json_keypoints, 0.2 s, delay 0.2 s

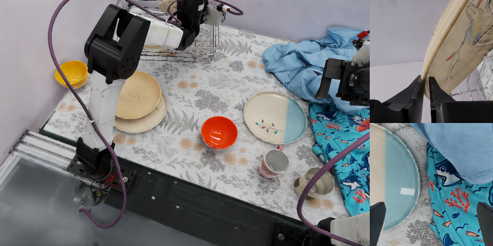R 394 -271 149, 57 7 -82, 13 -99 0, 91. L 608 266 188, 95 26 -16, -15 -7 -99, 6. Camera -124 1 697, 46 16 -87, 34 -94 0
{"right": {"points": [325.6, -280.1, 247.7, 386.3, -215.9, 149.3, 400.7, -326.4, 149.2]}, "left": {"points": [493.4, 235.7, 207.5, 605.9, 265.6, 175.6, 609.7, 267.3, 201.2]}}

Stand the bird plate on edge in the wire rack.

{"right": {"points": [325.6, -280.1, 247.9, 386.4, -215.9, 149.4, 400.8, -326.4, 149.3]}, "left": {"points": [488.9, 235.3, 194.1, 596.5, 266.6, 142.1, 607.2, 270.2, 199.3]}}
